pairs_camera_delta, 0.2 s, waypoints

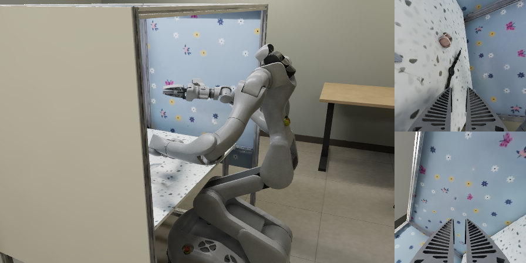R -174 -227 1953, -99 -5 -10, -11 61 79, 25. L -87 90 1895, 23 5 97, 28 -96 -2, 33. Camera 812, 0 -94 -34

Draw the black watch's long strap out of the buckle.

done
